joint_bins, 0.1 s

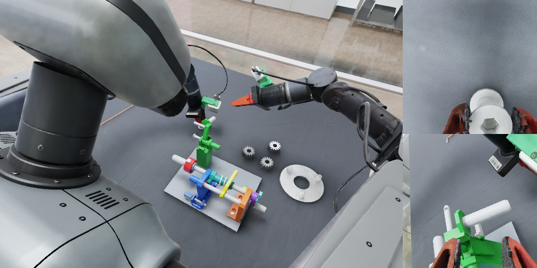R joints 33 155 -109 51 -57 -26, 512 -30 223, -19 85 -50, 70 -24 -67, 22. L joints -25 162 -114 6 65 30, 557 122 37, 6 -25 -97, -97 -22 -1, 23. Camera 4 -197 696, 57 33 -76, 50 -87 0

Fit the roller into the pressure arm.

128 128 128 128 128 128 65 125 126 131 126 130 126 0
